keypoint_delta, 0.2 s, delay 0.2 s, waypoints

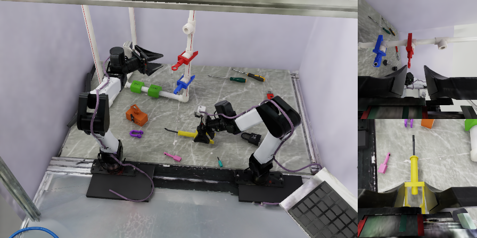R 73 1114 923, -84 50 21, 22 -4 97, 52. L -90 833 1105, 80 2 60, 8 -99 -7, 50. Camera 1165, -1 74 68, 100 1 0

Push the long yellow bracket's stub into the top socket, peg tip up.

R498434518501488524474483443 L494503471530535458510531461
